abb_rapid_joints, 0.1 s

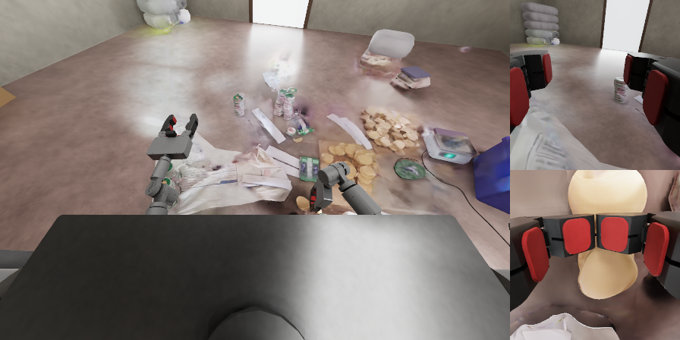R joints 117 -94 66 60 5 -88 -55, 449 -390 7, -1 -5 -100, -98 22 0, 1. L joints -87 -113 76 -89 89 -13 -68, 812 411 419, 100 0 -6, 0 -100 0, 106. Torso joints 58. Base. Camera 136 1 968, 51 0 -86, 0 -100 0
T_ROB_R: MoveAbsJ [117.4,-93.8,66.3,60.1,4.9,-88.2,-55.2], vmax, fine, tool0;
T_ROB_R: g_MoveTo 1.1;
T_ROB_L: MoveAbsJ [-87.2,-113.1,76.3,-89.5,88.6,-13.2,-68.1], vmax, fine, tool0;
T_ROB_L: g_MoveTo 106.0;
Set_torso [57.7];
Set_base [0.0,0.0,0.0];

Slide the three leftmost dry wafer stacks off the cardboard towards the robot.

T_ROB_R: MoveAbsJ [118.0,-93.9,66.5,61.8,5.2,-90.7,-55.0], vmax, fine, tool0;
T_ROB_R: g_MoveTo 0.0;
T_ROB_L: MoveAbsJ [-87.3,-113.3,76.0,-89.4,88.9,-13.4,-68.2], vmax, fine, tool0;
